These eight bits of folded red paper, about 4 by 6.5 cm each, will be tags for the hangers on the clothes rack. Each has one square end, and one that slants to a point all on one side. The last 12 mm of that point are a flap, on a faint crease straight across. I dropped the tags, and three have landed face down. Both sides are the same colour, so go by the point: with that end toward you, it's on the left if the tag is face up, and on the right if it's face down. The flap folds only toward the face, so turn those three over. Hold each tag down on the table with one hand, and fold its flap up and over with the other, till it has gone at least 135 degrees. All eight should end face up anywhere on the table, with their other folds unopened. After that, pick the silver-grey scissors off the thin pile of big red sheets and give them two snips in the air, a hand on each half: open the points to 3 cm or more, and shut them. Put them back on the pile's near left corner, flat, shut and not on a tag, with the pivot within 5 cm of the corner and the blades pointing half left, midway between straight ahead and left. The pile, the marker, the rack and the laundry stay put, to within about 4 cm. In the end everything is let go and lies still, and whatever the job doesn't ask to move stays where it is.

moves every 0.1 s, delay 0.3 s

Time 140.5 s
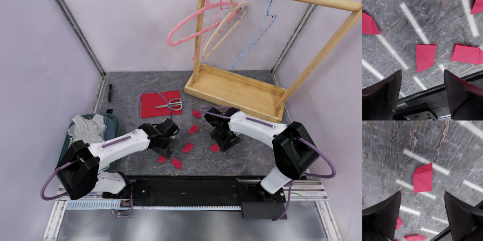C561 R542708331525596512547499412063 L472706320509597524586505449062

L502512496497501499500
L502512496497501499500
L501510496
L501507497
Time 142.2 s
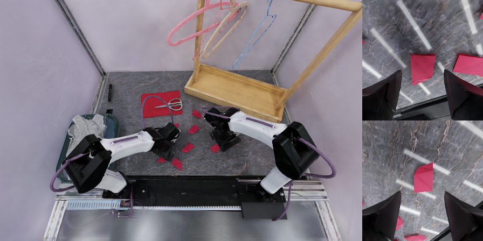C561 R542708331524596512547499412063 L473715319509597521586503450062

L497506499500501501491
L497505499500501501491
L496505500500501501487
L496505499499501502492
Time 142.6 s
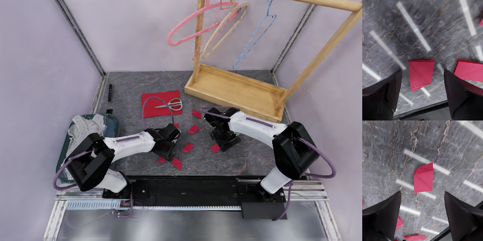C561 R542708331524596512547499412063 L474717320511597522586502449061

L496505499499501502486
L495505499499501502490
L495505498499501502481
L495504498499501502486
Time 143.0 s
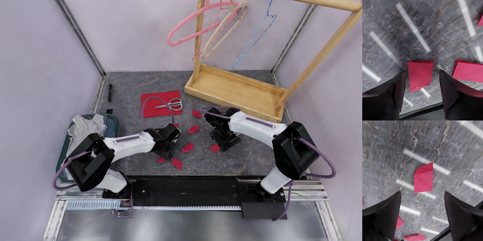C561 R542708331524596512547499412063 L474717320511597522586502449047

L494502498499501502490
L494501498499500502492
L496485499500501501493
L498469501500501501493
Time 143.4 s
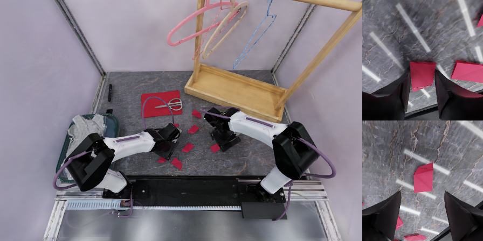C561 R542708331524596512547499412063 L475717320512597522586501449035

L495466501500492501490
L495466504502484499490
L488475503502469499490
L479482501501456501490
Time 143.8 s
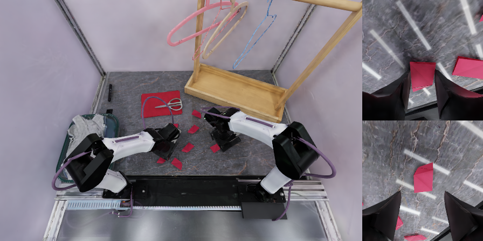C561 R542708331524596512547499412063 L474715319510597521586502449034

L474486503501442502490
L471489504502432502490
L469493505502427502490
L468498504503424502490
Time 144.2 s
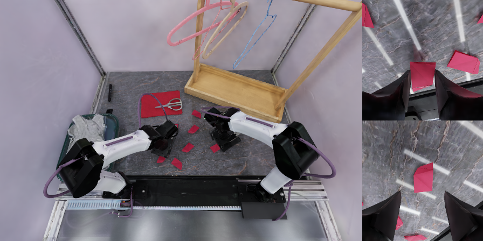C561 R542708331524596512547499412063 L472710319506597523596501472034

L468503503503427502490
L468508501502431503490
L471510500502443503490
L475511500501453504490
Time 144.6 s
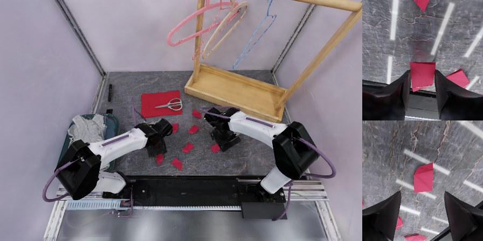C561 R542708331524596512547499412063 L466709319491597520593501536034

L481512499501469504490
L485512499500481505490
L488509499500489505490
L490504501501493504490
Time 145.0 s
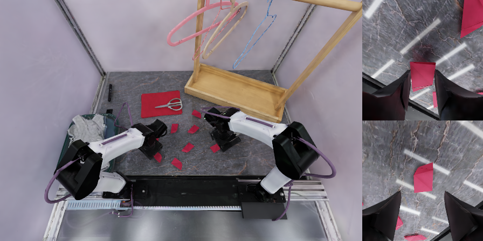C561 R542708331524596512547499412063 L462712319482597514563500578034

L490501502502495504490
L490500502501497504490
L489500501501497504490
L490499501501498504490
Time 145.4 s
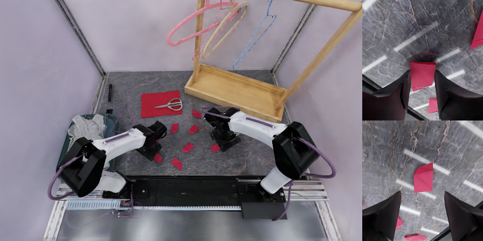C561 R542708331524596512547499412063 L461715319481597511554501584034

L490499500501498504490
L493499500500499503490
L495499498
L497499498
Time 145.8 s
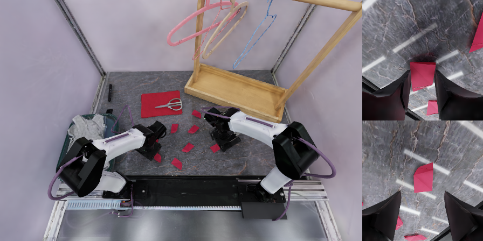C561 R542708331524596512547499412063 L460715319479597512553501585034

L498499498
hold
hold
hold
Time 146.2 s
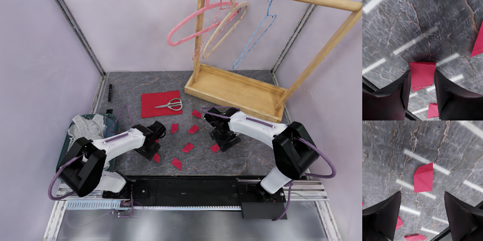C561 R542708331524596512547499412063 L458715319477597511552502585034

hold
hold
hold
hold
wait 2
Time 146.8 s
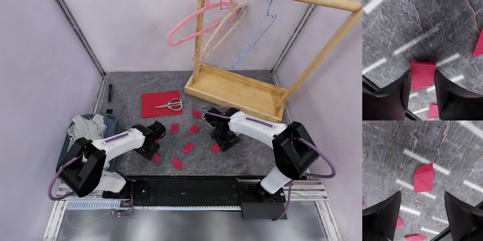C561 R542708331524596512547499412063 L458715319476597511552503586034

L501501500500500500514
L501501500500500500511
L501501500500500500524
L501502500500500500514
L501501500500500500515
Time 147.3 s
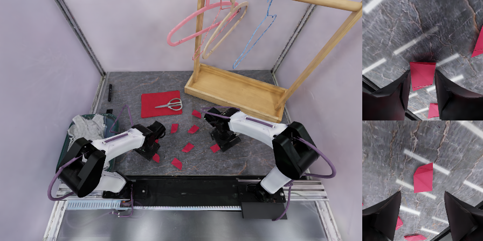C561 R542708331524596512547499412063 L458715319476597511552503586040

L501501500500500500506
L502491500
L503482499
L503474499
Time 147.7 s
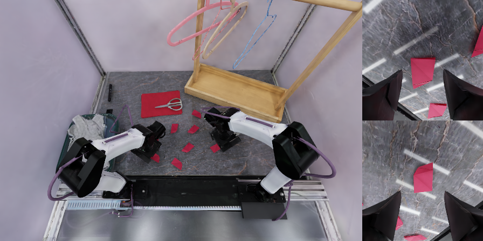C561 R542708331524596512547499412063 L458715319476597511552503586060

L505468501
R497496506503498502494 L512471510502502497460
R495491511505497504494 L516477516502504496460
R491486521510495509500 L527481529504508493460
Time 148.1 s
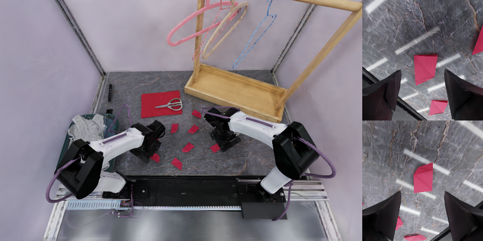C561 R542708331524596512547499412063 L458713318476596510552504586064

R488481529514493512500 L535483539505512491474
R484477540519491517500 L547485552506517488479
R480475546522489520500 L555485563509520484494
R476477552525486522500 L563487574511522481500
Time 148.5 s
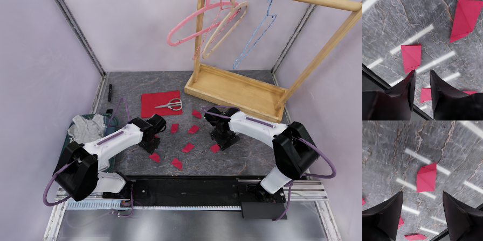C561 R541707333522596515550503413058 L462705324480597515554498584014

R472478557527485524500 L567488580513524479500
R469479561529483525500 L571490584514525478500
R467478564531483527500 L573491586515526477500
R466478564532483526500 L571493583516526477500
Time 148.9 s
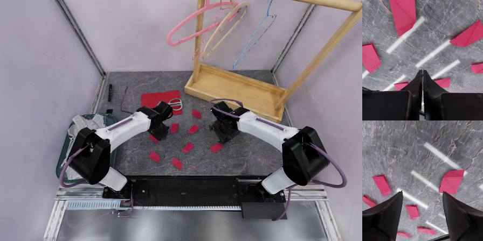C561 R539703344505595532554524419058 L475702340494597522566487574000

R466480562532483526500 L569494580516525478500
R467484557530484523500 L562496571515523479500
R469485553529485522500 L557496565514521481500
R471485546526488519500 L547499553513518483500
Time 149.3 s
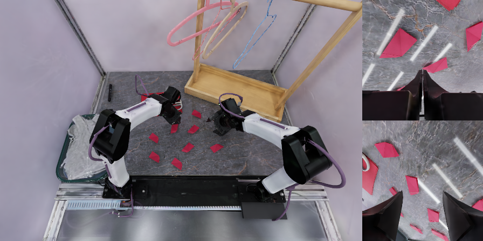C561 R534702356484586548554548431058 L491703361513595529574471560000

R473485541525489517500 L540501545512516485500
R477486532520492513500 L528502530509511489500
R480487525517494509500 L520501521508508491500
R484486520513496507500 L514498515507505493500
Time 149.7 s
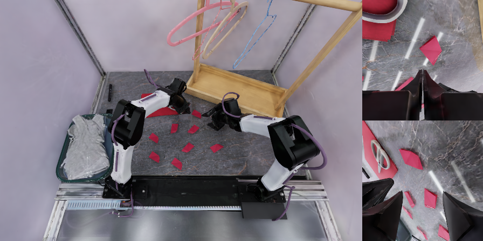C561 R528706368464573559550568447058 L506706379532588534578455543000

R487486517512497505500 L512496514507504493500
R490485514510498504500 L510497512505504494500
R491483513510498504500 L508498510504503495500
R492482512509498504500 L507499508503503496500
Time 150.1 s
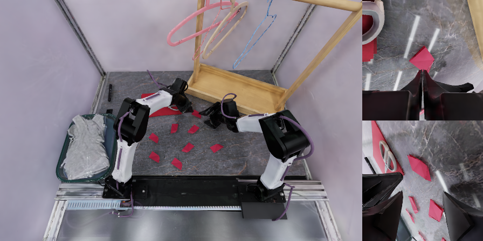C561 R524709374457564563547576455058 L511710384539585534578449536000

R492483512509498504500 L507499508503503496500
R493484511508498503500 L507498508504503496500
R493484510508498503500 L507498508504503496500
R494485509507498503500 L506498508503502496500
